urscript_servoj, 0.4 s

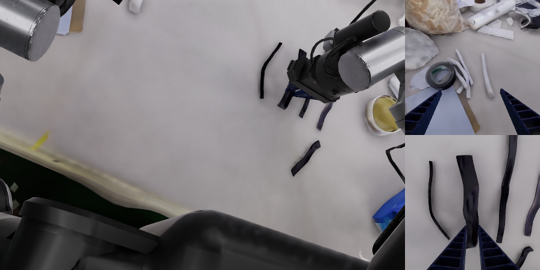R joints -63 -37 58 -74 -62 80 -36, 425 -153 33, 9 0 -100, -12 -99 -1, 20. L joints -3 28 24 -126 46 73 102, 443 320 215, 80 -21 -56, -25 -97 -1, 103. Camera 78 246 848, 21 -26 -94, 29 -90 32
servoj([-1.0962, -0.6425, 1.0090, -1.2851, -1.0903, 1.3936, -0.6268]) # right
rq_move(205) # right
servoj([-0.0597, 0.4849, 0.4126, -2.2057, 0.8091, 1.2751, 1.7767]) # left
rq_move(0) # left

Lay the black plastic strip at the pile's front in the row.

servoj([-1.0999, -0.5963, 1.0248, -1.1877, -1.0797, 1.3539, -0.6653]) # right
rq_move(255) # right
